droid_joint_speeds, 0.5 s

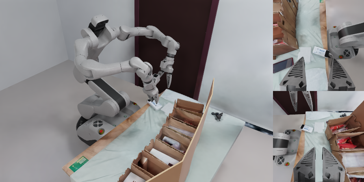R joints 32 -44 -79 -92 23 -47 73, 558 -66 262, 1 39 -92, 100 -2 0, 31. L joints -7 77 60 -113 -17 28 -78, 446 234 208, -3 -37 -93, -100 8 0, 119. Base. Camera 1145 -1074 1144, -49 66 -57, 80 60 0

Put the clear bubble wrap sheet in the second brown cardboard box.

[0.00, 0.00, 0.00, 0.00, 0.00, 0.00, 0.00, 0.73, 0.00, 0.00, 0.00, 0.00, 0.00, 0.00, 0.00, 0.01, 0.048, 0.011, 0.000]
